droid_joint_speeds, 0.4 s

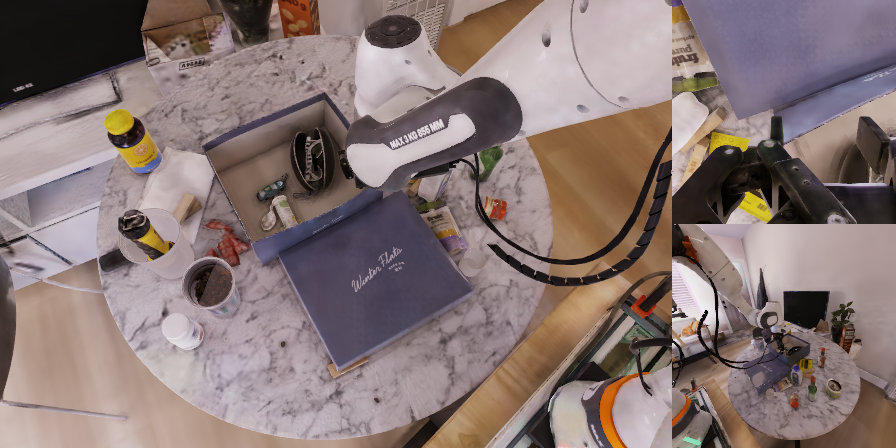R joints -3 15 1 -130 -2 147 31, 536 -23 176, -1 -2 -100, 53 85 -2, 55. Camera 240 320 884, 35 -28 -89, -65 -76 -1

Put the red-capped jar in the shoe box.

[-0.11, -0.12, -0.08, -0.20, 0.04, 0.07, -0.08, 0.30]
